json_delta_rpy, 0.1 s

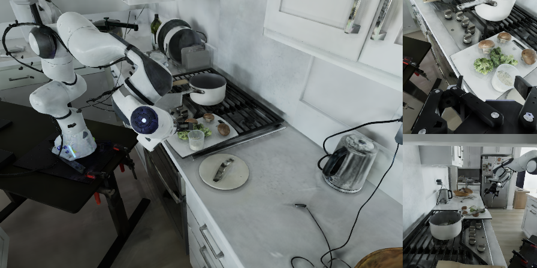R 568 -46 180, -14 77 -62, 97 24 9, 87. Camera 905 -755 744, -25 76 -61, 95 31 0

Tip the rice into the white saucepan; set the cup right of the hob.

{"arm": {"position": {"x": 4.9, "y": 2.4, "z": -1.9}, "rotation": {"roll": 0.5, "pitch": 0.5, "yaw": -0.9}}}
